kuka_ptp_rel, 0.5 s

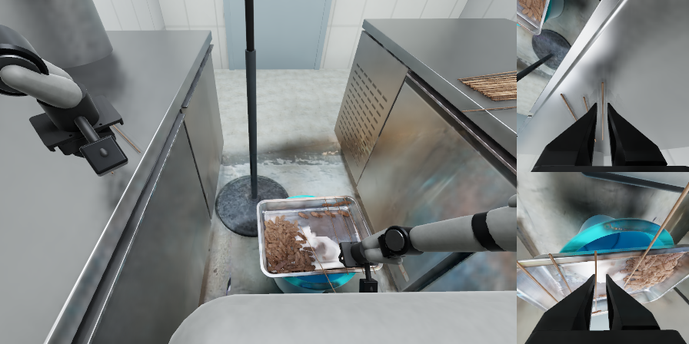R joints -44 42 -96 -73 -81 -7 -9, 379 -212 385, 25 19 -95, -8 98 18, 17. L joints -103 86 -92 -109 -17 -28 -68, 384 341 821, 18 18 -97, -70 72 1, 15. Torso joints 372. Base. Camera 68 59 1094, 70 -1 -71, -1 -100 0

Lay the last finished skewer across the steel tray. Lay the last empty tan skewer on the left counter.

R: PTP_REL {A1 -10.63, A2 8.75, A3 -4.02, A4 -14.18, A5 4.44, A6 -1.61, A7 -3.58}
L: PTP_REL {A1 -2.86, A2 -3.54, A3 2.27, A4 -3.29, A5 3.26, A6 0.78, A7 -3.20}
L: GRIP(16.7)
